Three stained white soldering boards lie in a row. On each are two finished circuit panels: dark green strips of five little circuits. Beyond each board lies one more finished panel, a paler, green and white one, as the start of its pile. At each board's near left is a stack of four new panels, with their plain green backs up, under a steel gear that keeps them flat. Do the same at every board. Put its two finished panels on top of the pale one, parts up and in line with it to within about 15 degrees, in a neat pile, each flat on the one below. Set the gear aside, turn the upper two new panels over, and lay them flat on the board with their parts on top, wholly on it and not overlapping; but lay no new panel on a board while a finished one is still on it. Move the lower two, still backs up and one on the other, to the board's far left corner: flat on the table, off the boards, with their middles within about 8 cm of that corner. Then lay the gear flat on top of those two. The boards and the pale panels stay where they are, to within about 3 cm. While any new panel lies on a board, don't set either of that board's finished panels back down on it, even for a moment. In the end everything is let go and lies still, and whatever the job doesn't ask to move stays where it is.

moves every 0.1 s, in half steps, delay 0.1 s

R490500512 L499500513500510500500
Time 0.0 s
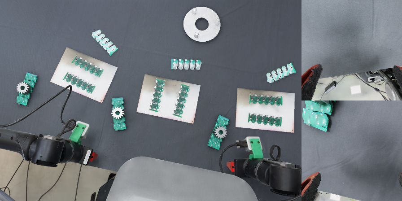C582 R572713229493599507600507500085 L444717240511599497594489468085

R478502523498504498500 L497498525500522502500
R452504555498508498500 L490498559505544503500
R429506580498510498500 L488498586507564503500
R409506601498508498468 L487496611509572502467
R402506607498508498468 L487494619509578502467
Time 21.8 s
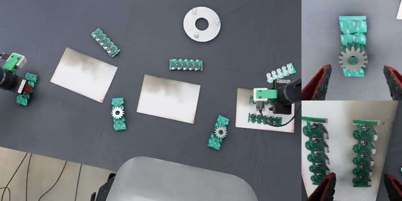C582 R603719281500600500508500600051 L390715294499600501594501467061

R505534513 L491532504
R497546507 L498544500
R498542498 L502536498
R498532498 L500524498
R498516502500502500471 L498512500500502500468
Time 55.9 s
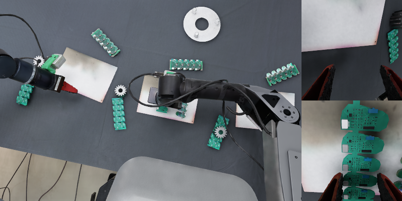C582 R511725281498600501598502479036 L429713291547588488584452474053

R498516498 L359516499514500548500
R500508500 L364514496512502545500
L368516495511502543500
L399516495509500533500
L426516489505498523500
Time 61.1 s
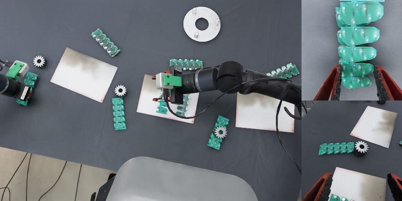C582 R502696288418557499499500600059 L391722290502600501594499466036

L615474500515542483490
L635478500518548480490
L645480498518550478490
L651480497515552476490
L651480499515554476490
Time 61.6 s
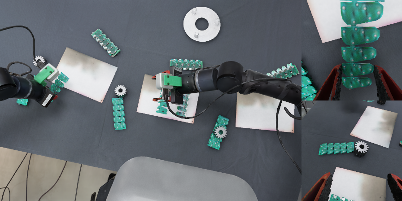C582 R502696288418557499499500600059 L419716289519598509575492435036

L651480499518552478490
L651480497518552478490
L652480494517554476490
L654480496517552476490
L652478494516550478490
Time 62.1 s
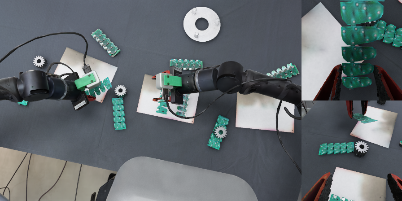C582 R502696288418557499499500600059 L454713288541591509538492408036

L650478493516550478490
L620482495512540481490
L587486498509530486490
L549490500505516493490
L521494502
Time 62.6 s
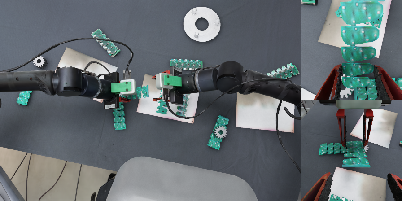C582 R502696288418557499499500600059 L482710287556583501503500400036

L507494503
L501496504
L499496504
L498496502
L498496502
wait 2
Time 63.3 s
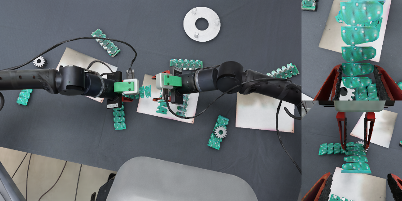C582 R502696288418557499499500600059 L484709287556583501502500400036

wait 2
R489508498500502502500
R481516496500504502500
R463528491498502502495
R451534490498500500495
R460524494
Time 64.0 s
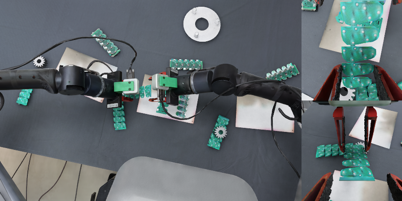C582 R498700288418557501501500600057 L484709287557582501502500400036

R476510495
R491504498
hold
hold
hold
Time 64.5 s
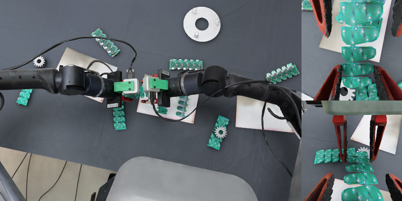C582 R493701287417556500500500600055 L484709287557582501502500400036

hold
R502502500500502502470
R502502500500502502470
R502502500500500500483
R502502502500500500490
R502500500500500500490
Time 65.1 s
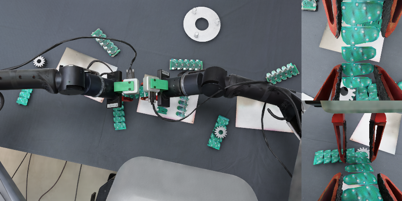C582 R493702287417556500501500600037 L484709287556583501502500400036

R502500500500500500490
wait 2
L500500500500500500526
L500500500500500500526
R500500500477514499490 L500500500500500500517
R496498499455528499490
R496498499431546500490 L500502500
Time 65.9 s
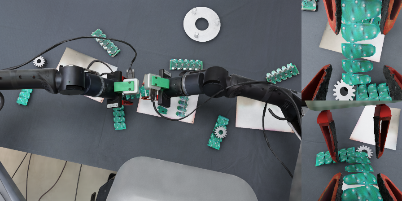C582 R494702287417556501509512599037 L484709287556583501502500400060

R496500499412560500490
R496500501408562501490
R496498501406562502490
R498500500404564500490
R496500499406564500490
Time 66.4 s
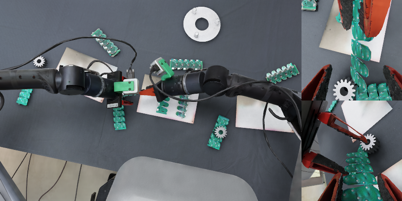C582 R494702287417556501552576539037 L484709287556583501502500400060

R496500499408562501490
R496498499408562501490
R496498499406562502490
R496498499406562502490
R498500498406562502490
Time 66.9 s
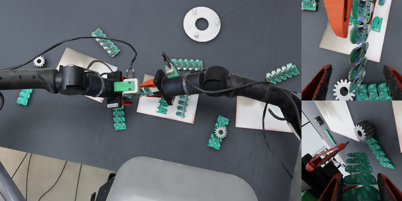C582 R494702287417556501543564436037 L484709287556583501502500400060

R498500498406562502490
R498498498422552500490
R498498498441540500490
R496496499469520500490
R498498498494504499490
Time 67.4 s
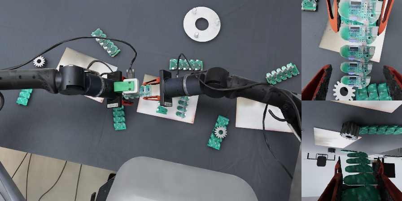C582 R494702287417556500500501400037 L484709287556583501502500400060

R498498498
R496496499
R496496499
R495498497
R497498497
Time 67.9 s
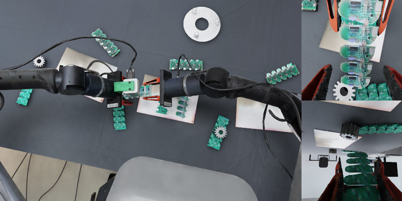C582 R494702287417556501499500400036 L484709287556582501502500400060

hold
hold
hold
hold
L502500500500500500464
L502500500500500500464
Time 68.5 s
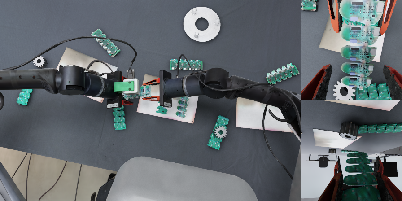C582 R494702287417556501499500400036 L484709287557582501502500400054

L500500500500500500478
L498500500500500500489
L500500500500500500490
L500500500500500500489
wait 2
R500500502500500500525
R500500502500500500525
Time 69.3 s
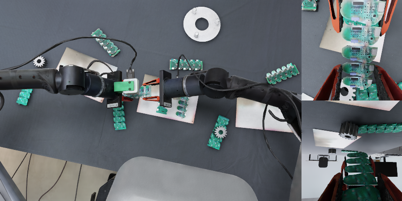C582 R494702287417556500499500400040 L484709287556583502502500400036

R500500500498500500516
hold
hold
hold
hold
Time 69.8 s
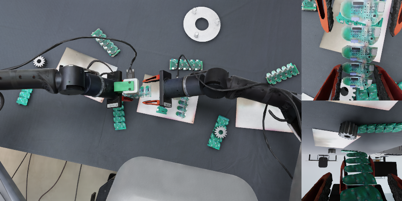C582 R494702286417556500500499400059 L484709287556583502502500400036

R511494502
R519488502
R541474501 L481510508501502504490
R561462499 L460518515502506508490
R555474500503500497500 L428524538503510522490
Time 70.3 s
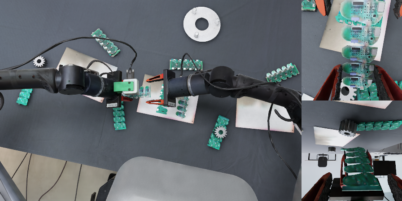C582 R498698286417556499500499400059 L483709288556583501499502400036

R536492498505498495500 L406524559505516534490
R546512476511480483500 L396520579508520539490
R561520460517466472500 L392518588509524541490
R592526450524454460500 L390518589509524543490
R612532441531444453500 L394518586509524543490
